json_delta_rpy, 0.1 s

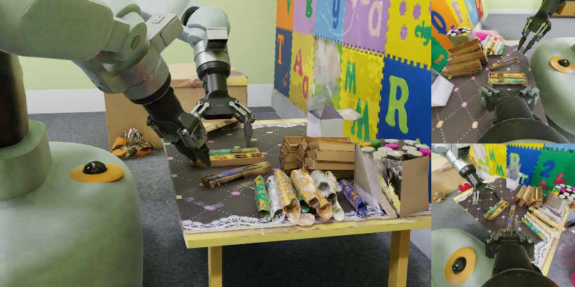R 366 -59 52, 47 38 -79, 61 -79 -2, 28. L 438 81 12, -3 -64 -77, -100 4 0, 101. Camera 229 -835 332, 20 93 -30, 98 -21 0

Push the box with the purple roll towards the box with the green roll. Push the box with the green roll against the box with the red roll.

{"right": {"position": {"x": 5.9, "y": -0.6, "z": 1.5}, "rotation": {"roll": -0.6, "pitch": 0.5, "yaw": 5.4}, "grip": 0.45}, "left": {"position": {"x": 1.1, "y": 16.0, "z": 12.5}, "rotation": {"roll": 1.3, "pitch": 0.0, "yaw": 2.3}, "grip": 1.00}}
